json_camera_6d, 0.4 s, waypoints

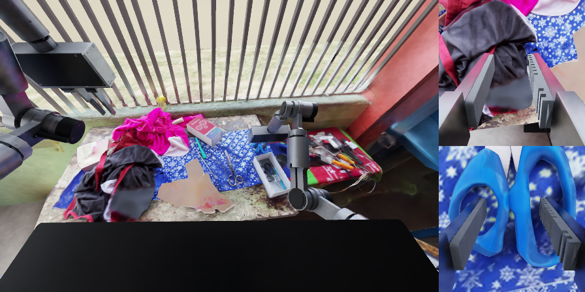R 209 3 761, -2 40 92, 100 -5 5, 37. L -333 -104 435, 0 50 87, 100 -1 0, 23. Base. Head 0 52. Camera 611, 0 -62 -78
{"right": {"position": [0.209, 0.003, 0.761], "rotation": [-0.070, -0.914, 0.400, 0.997, -0.055, 0.049], "gripper": 0.037}, "left": {"position": [-0.333, -0.104, 0.435], "rotation": [-0.009, -0.865, 0.501, 1.000, -0.008, 0.004], "gripper": 0.023}, "base": [0.000, 0.000, 0.000], "head": [0.000, 0.900]}

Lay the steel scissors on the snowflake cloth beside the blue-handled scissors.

{"right": {"position": [0.204, -0.006, 0.738], "rotation": [-0.095, -0.914, 0.395, 0.995, -0.076, 0.063], "gripper": 0.037}, "left": {"position": [-0.333, -0.104, 0.435], "rotation": [-0.008, -0.865, 0.501, 1.000, -0.007, 0.004], "gripper": 0.022}, "base": [0.000, 0.000, 0.000], "head": [0.000, 0.899]}
